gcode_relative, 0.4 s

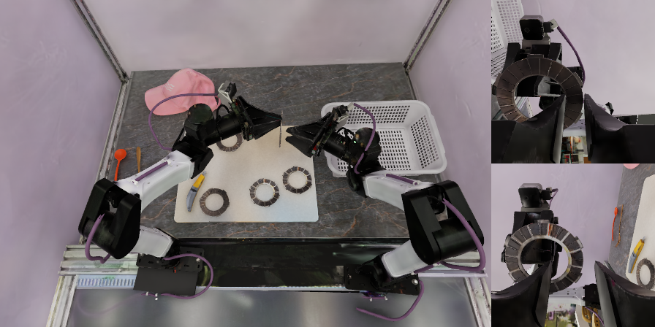R 323 -30 234, 49 87 5, 10 0 -100, 47. L 315 18 307, 49 -87 4, -7 1 100, 19. Camera -133 5 945, 44 10 -89, 11 -99 -6

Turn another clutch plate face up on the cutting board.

T1 G91 G1 X-0.8 Y12.5 Z0.3 A-0.1 B0.1 C-0.1 S48.5
T2 G91 G1 X0.0 Y0.0 Z0.0 A0.0 B0.0 C0.0 S0.0
